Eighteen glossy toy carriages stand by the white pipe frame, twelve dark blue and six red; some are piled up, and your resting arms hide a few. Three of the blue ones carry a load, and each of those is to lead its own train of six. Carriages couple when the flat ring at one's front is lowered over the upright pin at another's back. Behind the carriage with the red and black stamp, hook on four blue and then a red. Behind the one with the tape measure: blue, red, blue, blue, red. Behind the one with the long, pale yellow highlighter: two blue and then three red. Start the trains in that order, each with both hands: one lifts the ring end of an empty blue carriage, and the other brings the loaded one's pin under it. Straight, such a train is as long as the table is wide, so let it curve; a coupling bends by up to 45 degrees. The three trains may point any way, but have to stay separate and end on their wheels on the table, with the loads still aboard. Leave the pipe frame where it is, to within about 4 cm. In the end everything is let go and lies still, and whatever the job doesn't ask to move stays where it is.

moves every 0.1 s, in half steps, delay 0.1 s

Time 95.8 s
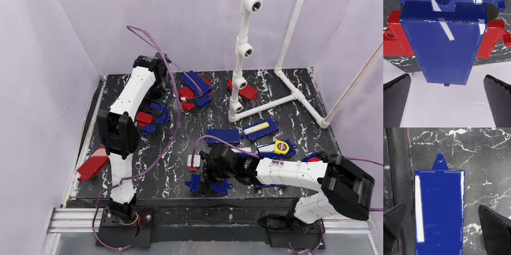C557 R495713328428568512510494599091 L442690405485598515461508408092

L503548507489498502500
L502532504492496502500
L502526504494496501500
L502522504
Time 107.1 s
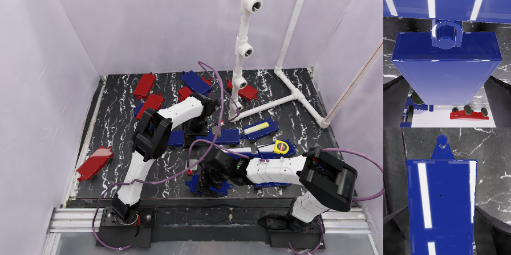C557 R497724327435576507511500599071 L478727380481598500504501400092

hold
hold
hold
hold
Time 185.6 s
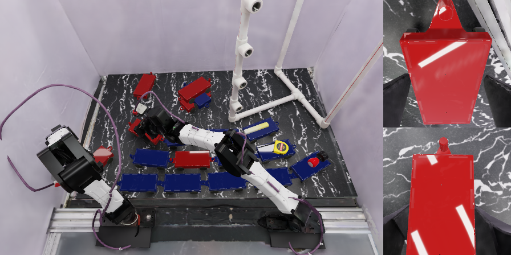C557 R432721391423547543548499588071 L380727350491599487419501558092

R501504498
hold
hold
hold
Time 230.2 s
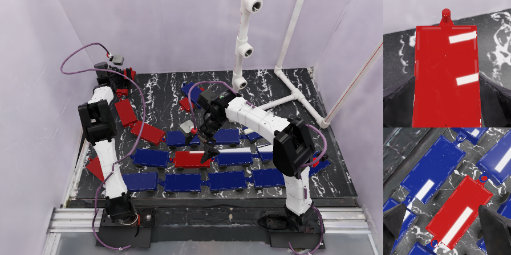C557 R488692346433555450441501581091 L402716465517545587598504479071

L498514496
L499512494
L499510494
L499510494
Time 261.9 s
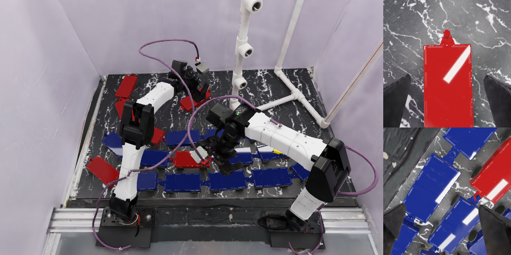C557 R510692333458585469441501581091 L497713439562560551560505420092

L492564495488498504500
L492558495489498502500
L491546496492496502500
L492528497
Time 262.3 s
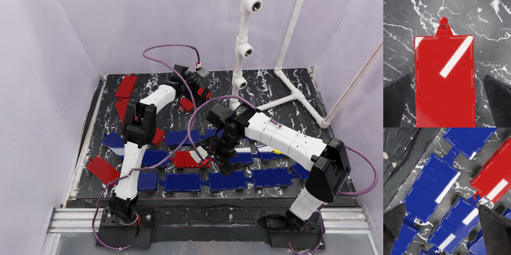C557 R510692333458585469441501581091 L496722438561564547560502420092

L491516499
L491514499
L491514499
L491514499
L491514499
L491514499
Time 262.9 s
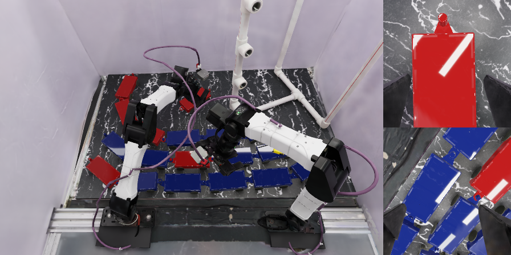C557 R510692333458585469441501581091 L496723438560564547560502420092

L493512500
L494506501
L495500504
L495500504
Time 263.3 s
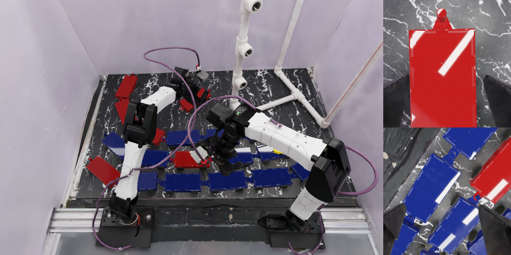C557 R510692333458585469441501581091 L496725437560565547560501420092

L496500502
hold
hold
hold
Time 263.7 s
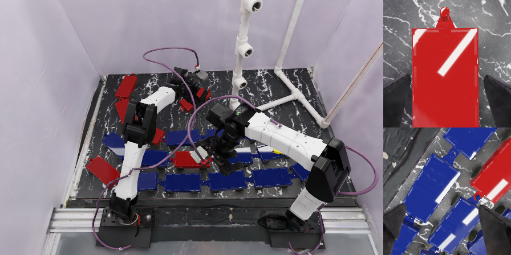C557 R510692333458585469441501581091 L495725438560564547561501421092

hold
L500498500499500502467
L500498500499500502467
L500498500499500502475
L500498500499500502489
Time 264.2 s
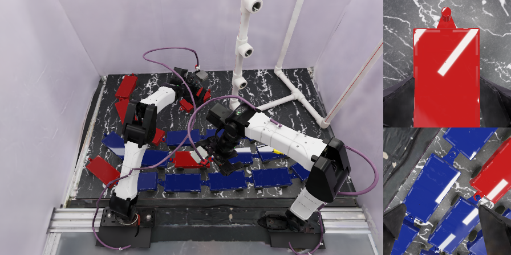C557 R510692333458585469441501581091 L495725438560564547561501421071

L500498500499500502489
L500498500499500502489
hold
hold
L502486501503502499490
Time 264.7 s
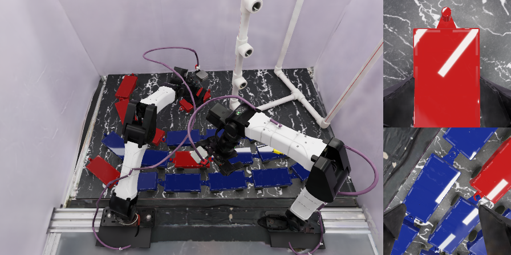C557 R510692333458585469441501581091 L495725438560565547562501421071

L502472504506502499490
L504444505512502496490
L505416508516502494490
L505396510519502493490
L505376510522502492490
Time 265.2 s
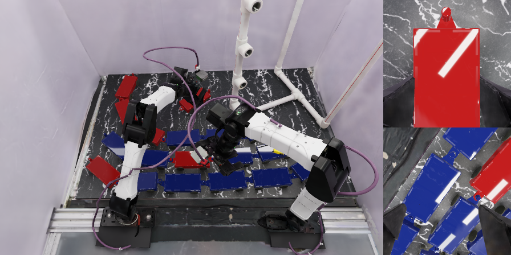C557 R510692333458585469441501581091 L495725437559566547562501421071

L492364509523498491490
L479356510523494491490
L440364502522482492490
L401386491519472493490
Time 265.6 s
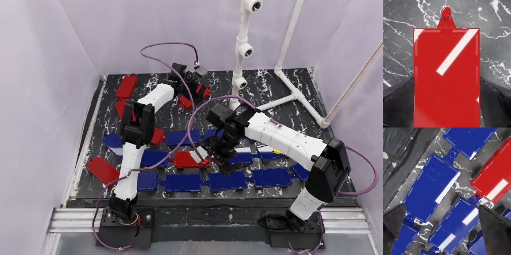C557 R510692333458585469441501581091 L494716438560563550562503422071

L355414478513460494490
L332424480516452494490
L322424485519446493490
L322422485522444492490
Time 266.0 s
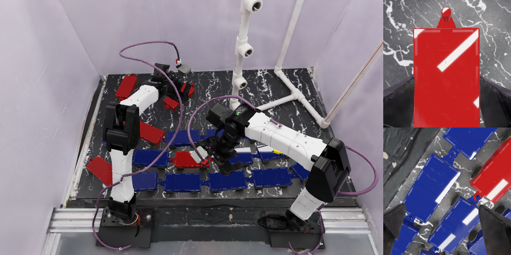C557 R510692333458585469441501581091 L472710432549565559576502435071

L326418486523446494490
L327420484525446495490
L328426482524448496490
L326432478521446497490
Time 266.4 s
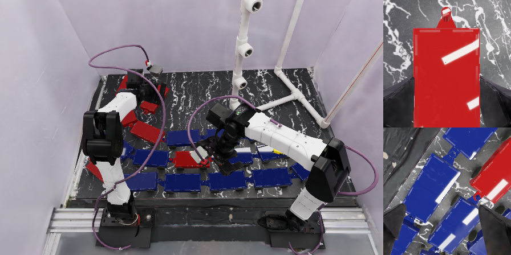C557 R510692333458585469441501581091 L444705427530563571591503458071

L325438476520448499490
L325440473520448499490
L324446470519448500490
L324450467519448500490
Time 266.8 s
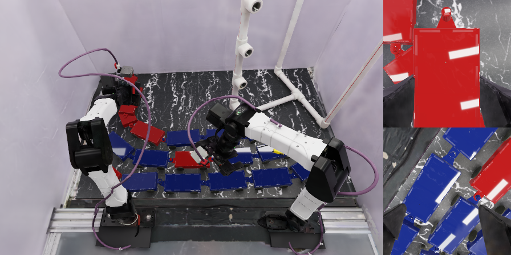C557 R510692333458585469441501581091 L416701423510561578599504485071

L334468469518450502490
L346486470518454502490
L379514477517464504490
L409536487515472503490
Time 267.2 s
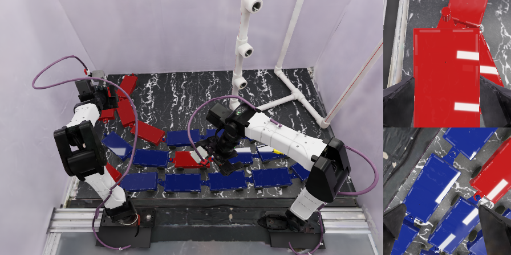C557 R510692333458585469441501581091 L390701417489560579599504511071

L444548498514482504490
L468558506514490504490
L486556507508496503490
L488546507506496502490
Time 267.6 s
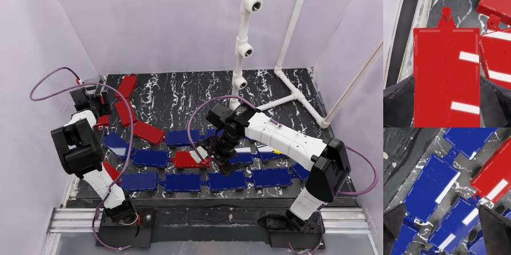C557 R510692333458585469441501581091 L382711414482560578598503520071

L489524510508496503490
L490514508508498503490
L492502505508498503490
L493498503508498503490
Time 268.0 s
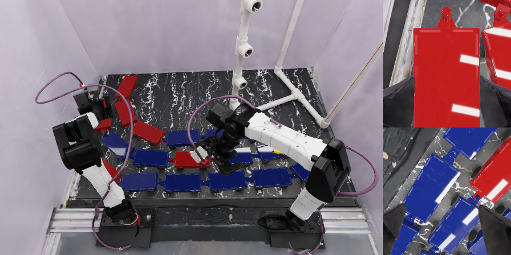C557 R510692333458585469441501581091 L381717415482562577598503520071

L493494503508498503490
L492492502509498504490
L493492503509498504490
L493492503509498504490
L493494503508498503490
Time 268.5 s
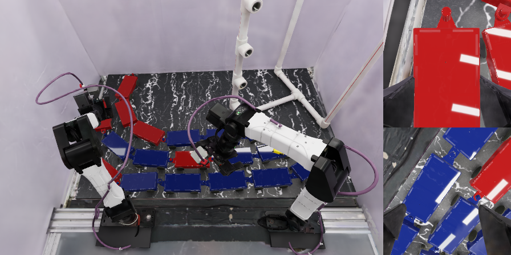C557 R510692333458585469441501581091 L381718415482561577598503520071

L495490504506498502490
L495490504
L498492503
L500494500
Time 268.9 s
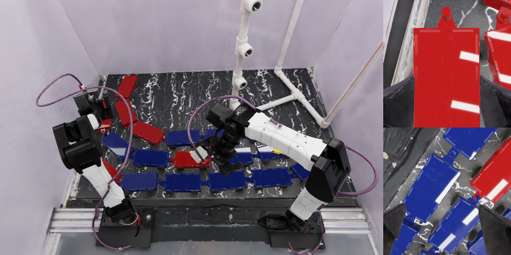C557 R510692333458585469441501581091 L380717415481559579598503521071

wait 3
L499502497
L500506496
L500508496
L501508498
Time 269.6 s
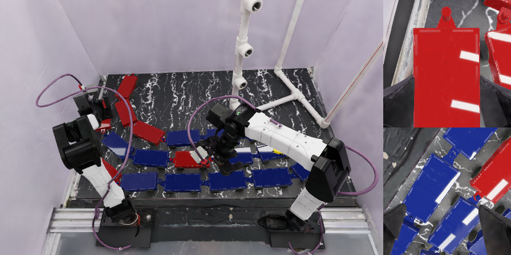C557 R510692333458585469441501581091 L380718415481559578598503522071

hold
hold
hold
hold
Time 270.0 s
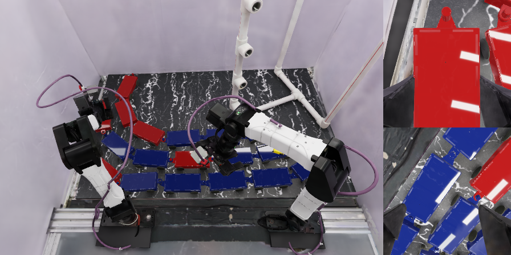C557 R510692333458585469441501581091 L380718415481559578598503522071

hold
hold
hold
L501504498
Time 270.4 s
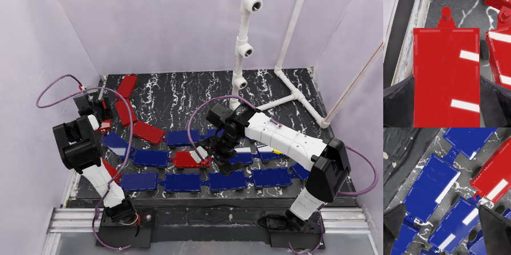C557 R510692333458585469441501581091 L380718415481558579598503522071

L501504498
L504512498497500498490
L505518496
L505526496492500497490
L506534494491500496490
L505538496491500496490
L505536496491500496490
L504526498493500496490
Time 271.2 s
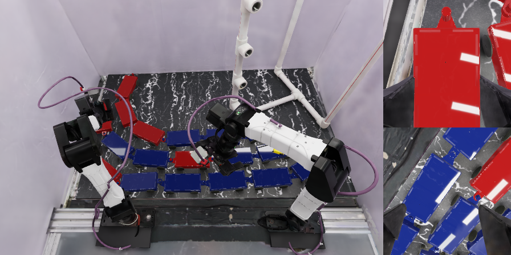C557 R510692333458585469441501581091 L381721414481561577598503522071

L503516499
L503508499
L504506500
L503506499
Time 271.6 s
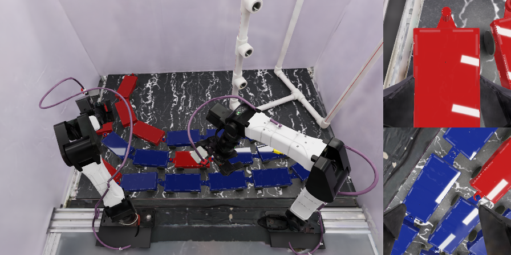C557 R510692333458585469441501581091 L381723414482562576598502522071

L502506501
L502504501
hold
hold
L499496502
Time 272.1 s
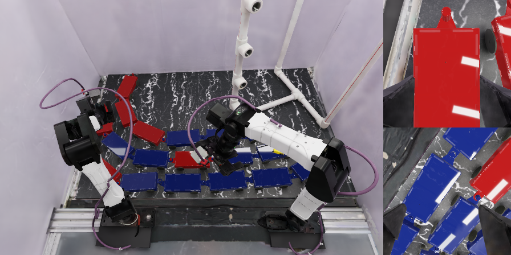C557 R510692333458585469441501581091 L381725413482563576598502522071

L499496502
L498494503
L498494503
L498494503
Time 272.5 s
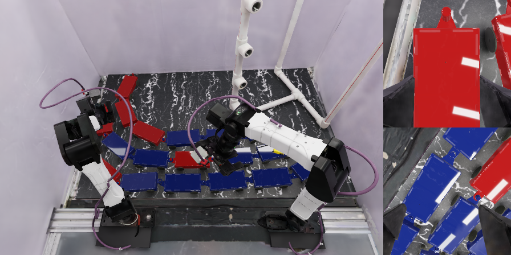C557 R510692333458585469441501581091 L381725413482563575598501522071

L499496502
hold
hold
L500498500502500501523
L500498500502500501523
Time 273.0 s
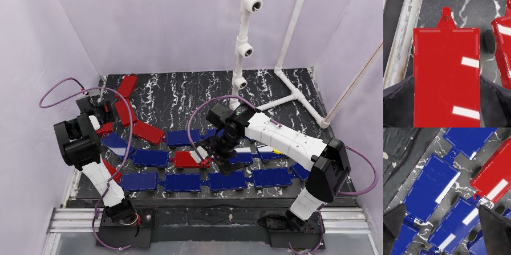C557 R510692333458585469441501581091 L381724414482563575598501522071

L500498500502500501520
hold
hold
hold
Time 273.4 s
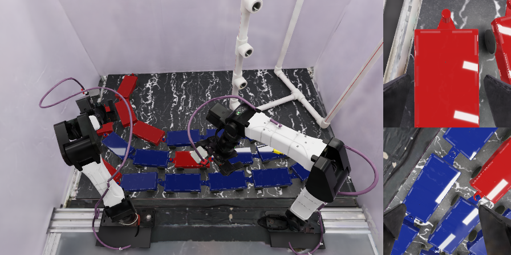C557 R510692333458585469441501581091 L381724414482563575598502522092

hold
hold
hold
L502502497
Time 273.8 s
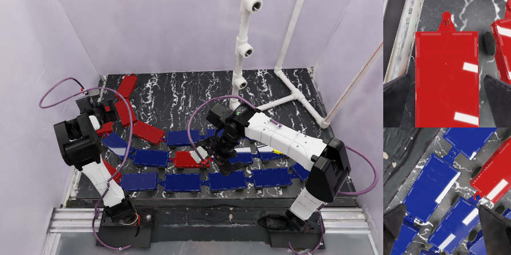C557 R510692333458585469441501581091 L381724414482562576598502522092

L502504497
L502504497
L500504496
L500504496
L502504497
L502504497
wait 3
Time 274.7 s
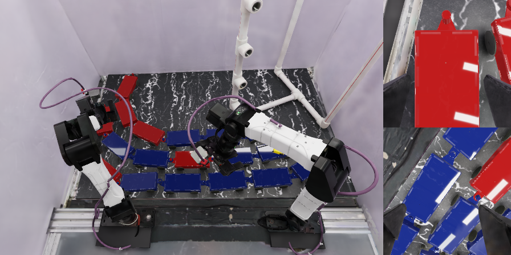C557 R510692333458585469441501581091 L381724414482563576598502522092

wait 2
L499486502502502501500
L499474502505500503500
L498448506510500506500
L497424508515500507500
L496412509516502508500
L495414508515502507500
L512428496503506502500
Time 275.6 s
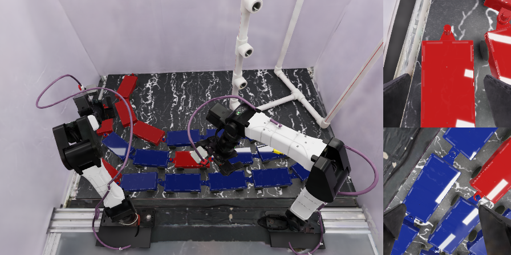C557 R510692333458585469441501581091 L380715415480557580597503522092

L525438483493508500500
L556444460476518497500
L578442445467526496500
L606444431458536495500
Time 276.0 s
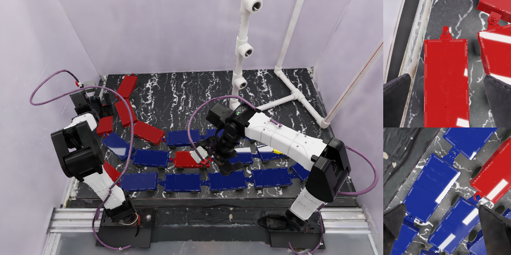C557 R510692333458585469441501581091 L383707411481559579598504520092

L624456414449542494500
L634470398441546493500
L637478386433546493500
L636480381431546496500
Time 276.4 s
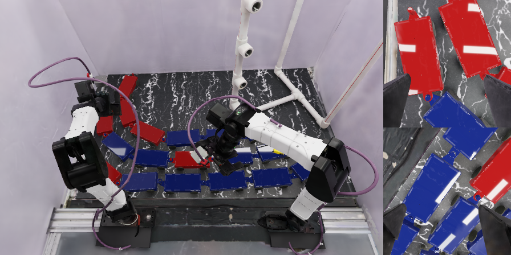C557 R510692333458585469441501581091 L399698403494572569600506502092

L632478376432544499500
L616478379437540505500
L596478384442534508500
L570486398451526509500
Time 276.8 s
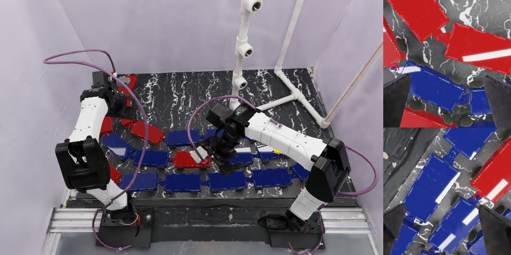C557 R510692333458585469441501581091 L420694390508588547598503479092

L553490413459522509500
L531500434469514508500
L517504451477510506500
L506504468483506504500
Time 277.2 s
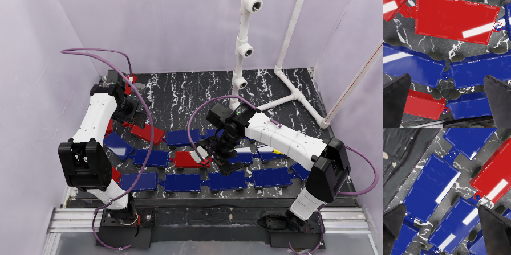C557 R510692333458585469441501581091 L429693381509594532595502468092

L500502478486504503500
L500500481489504502500
L501500484489504502500
L501500484490504501500
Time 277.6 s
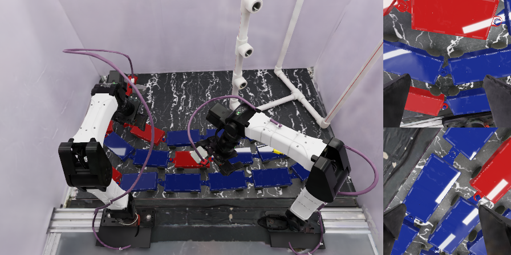C557 R510692333458585469441501581091 L429694379509595530595502468092

L501500484490504501500
L501500487492502502500
L502500494494502501500
hold
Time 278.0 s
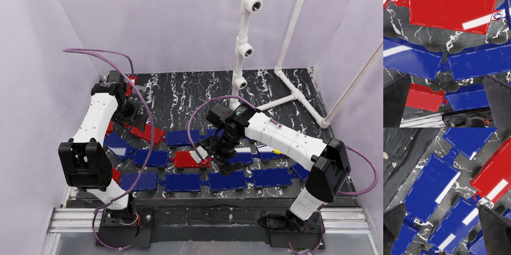C557 R510692333458585469441501581091 L429693377508596527594501467092

hold
hold
hold
hold
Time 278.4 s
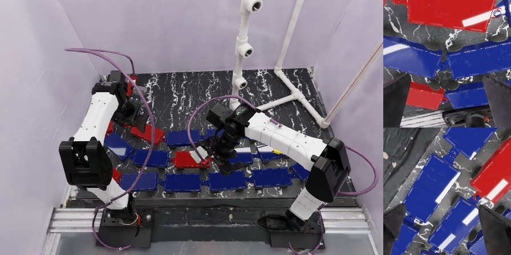C557 R510692333458585469441501581091 L429694377508596526594501466092

hold
L501502491501508503500
L503506481501514503500
L508518450497536508500
L511530419497556512500
L518542383499582516500
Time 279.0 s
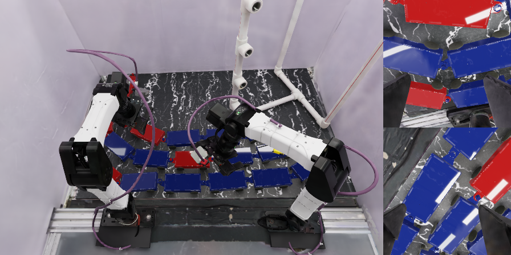C557 R510692333458585469441501581091 L430695374508597523591502458092

L519544367503600518500
L518548364506610520500
L516550368509612523500
L515552381510604521500
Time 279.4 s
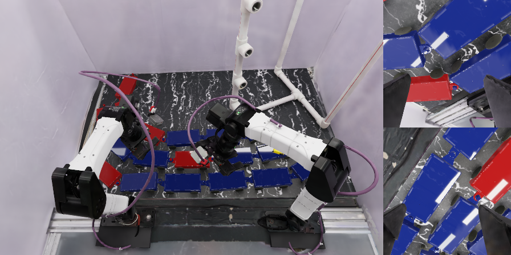C557 R510692333458585469441501581091 L433701353510598518562508422092

L511552391509596520500
L507550412509578515500
L502552423505564515500
L495554442497542515500
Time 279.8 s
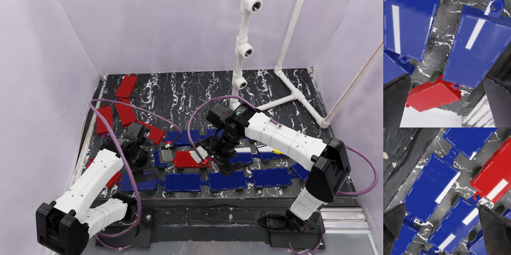C557 R510692333458585469441501581091 L437707337511597521517519403092

L490552460491526513500
L487544475487510513500
L489536484486504510500
L493528488490502508500
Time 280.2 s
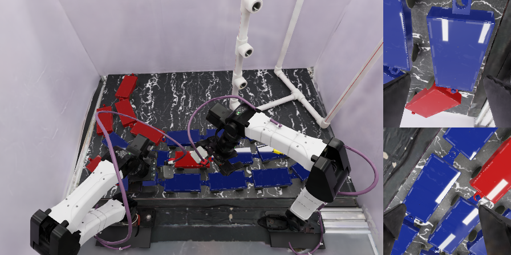C557 R510692333458585469441501581091 L436712332509598518502518402092

L494522491492500505500
L494520491
L495518492
L495518492
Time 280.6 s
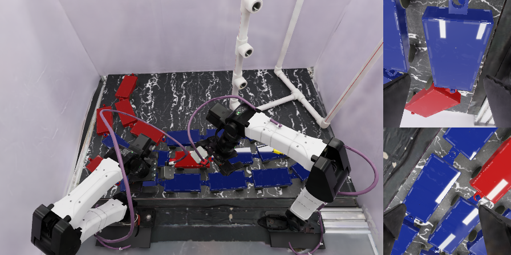C557 R510692333458585469441501581091 L436713332508598516501516401092

L495518492
L495514492
L498508496
hold
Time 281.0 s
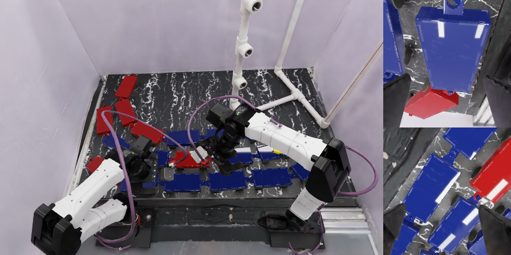C557 R510692333458585469441501581091 L436715331507599514501514401092

hold
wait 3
L513502499503500495500
L526504500506502490500
L533504500510502488500
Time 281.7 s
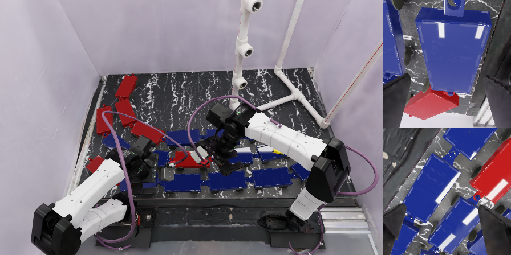C557 R510692333458585469441501581091 L436715331507599515500515401092

L537500502511500486500
L527498503509496487500
L518496505504494491500
L509498504502494494500
